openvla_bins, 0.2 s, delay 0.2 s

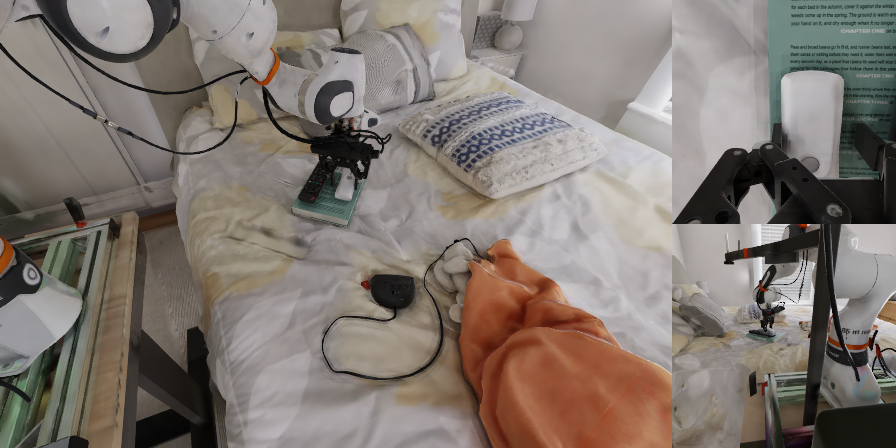R 25 -112 884, 1 73 68, -96 -18 21, 66. Camera 590, -1 -71 -71

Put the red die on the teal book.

130 123 104 131 148 144 109
